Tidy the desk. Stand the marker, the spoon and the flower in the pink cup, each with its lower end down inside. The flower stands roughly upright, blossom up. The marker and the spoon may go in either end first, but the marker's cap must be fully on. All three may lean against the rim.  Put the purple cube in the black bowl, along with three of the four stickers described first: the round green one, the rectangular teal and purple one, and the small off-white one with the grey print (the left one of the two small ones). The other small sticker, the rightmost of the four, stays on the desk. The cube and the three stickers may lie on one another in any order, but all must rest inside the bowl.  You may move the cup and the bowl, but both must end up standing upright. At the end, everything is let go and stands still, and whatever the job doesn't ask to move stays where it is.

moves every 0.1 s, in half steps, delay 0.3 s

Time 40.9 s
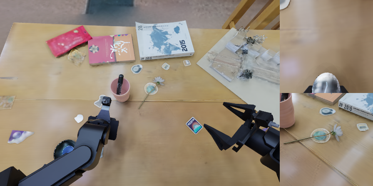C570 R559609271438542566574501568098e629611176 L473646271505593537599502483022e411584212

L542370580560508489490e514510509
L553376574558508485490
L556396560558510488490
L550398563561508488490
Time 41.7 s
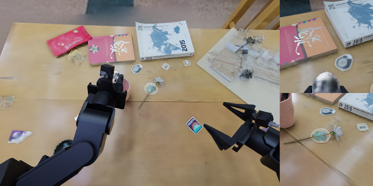C570 R559609271438542566574501568098e629611176 L484603301516538591598508480022e416586216

L521476527534502495490e533534499
L515486519521502493490
L510484510513502496490
L507484504506502497490
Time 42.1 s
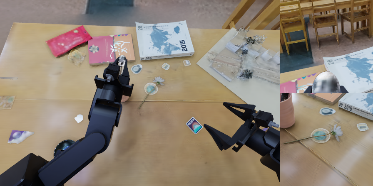C570 R559609271438542566574501568098e629611176 L489596310520503598597511480022e421592216

L510482499
L511482497
L510482499
L511482497
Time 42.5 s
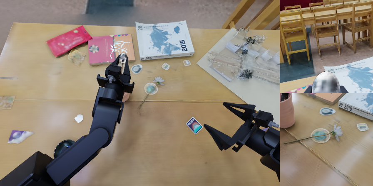C570 R559609271438542566574501568098e629611176 L489596312520497598597512481022e424595216

L510482496
L507486499
L504488499
L504492499
L503494500
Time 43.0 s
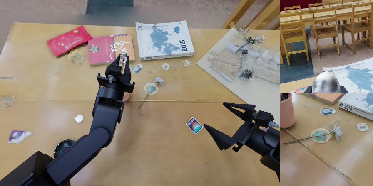C570 R559609271438542566574501568098e629611176 L490596312520496598597511481022e424595216

L501496501
hold
hold
hold
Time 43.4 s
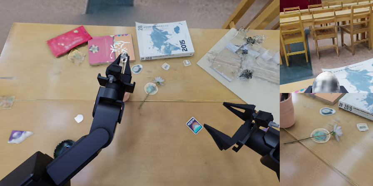C570 R559609271438542566574501568098e629611176 L490595312520496598597511480022e424595216

L500524497
L499550493
L496584490
L490606490491496503490
L490592493490496501490
L494576494493498501490
L494566491
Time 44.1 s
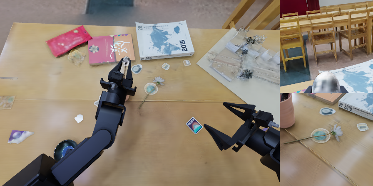C570 R559609271438542566574501568098e629611176 L491600310522491597597511479022e425597214

L494570491493500501490
L494568491493500501490
L493560493494498503490e513520482
L496544493494498503490e510516485
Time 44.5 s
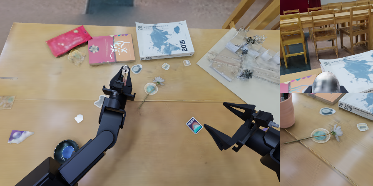C570 R559609271438542566574501568098e629611176 L490611310521492597597510480022e428601211

L494528494
L493516499497498500516
L493514499497498500516
L493516499497498500513
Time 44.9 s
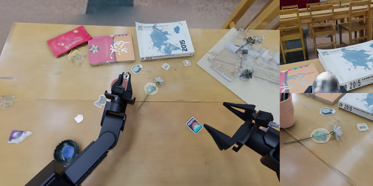C570 R559609271438542566574501568098e629611176 L491618309521494598597510479022e429603209

L497514497
L497512497
L500508497
L500508497
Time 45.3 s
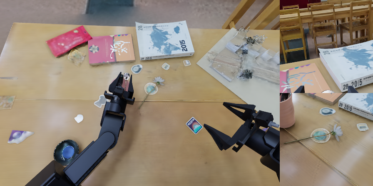C570 R559609271438542566574501568098e629611176 L490619309521494598597510480037e429604209

L499508499
L500504500
hold
hold
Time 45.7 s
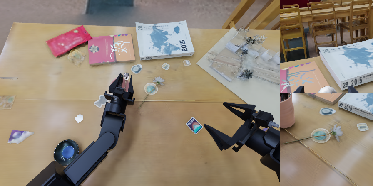C570 R559609271438542566574501568098e629611176 L490620309521494598597510480037e430604209

hold
L493494470
L488488439
L498484418490506504500
L496482422480510511500
L526488461469516517500
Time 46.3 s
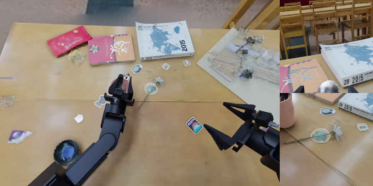C570 R559609271438542566574501568098e629611176 L490621306519495598598509481037e429604207

L552504493455520519500
L562500520455522522500
L556488529456520521500e513462579
L561500525453520521500e526466578
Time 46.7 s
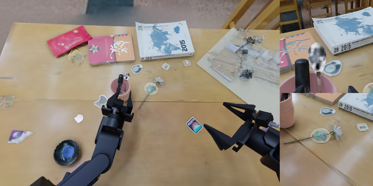C570 R559609271438542566574501568098e629611176 L491624294524521595596511474037e422601203

L565508523450520518500
L556510532453518521500
L546512536453516524500
L551520532450518524500
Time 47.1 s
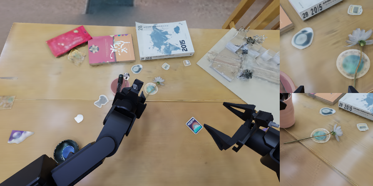C570 R559609271438542566574501568098e629611176 L502628297530560574589511456037e426594218

L549520536452516525500
L536540540464510521500
L526560544479506515500
L507570527487500513500
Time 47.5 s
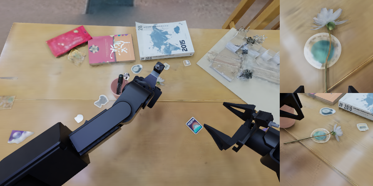C570 R559609271438542566574501568098e629611176 L514632300528587541581502441037e437587235

L494558523497496508500e534510506
L491524514e513508499
L496510504
L496502501
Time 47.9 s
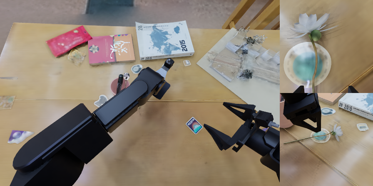C570 R559609271438542566574501568098e629611176 L520642306522594527578499437037e450584243

L496498504
L499498504
L497498503
L497498503
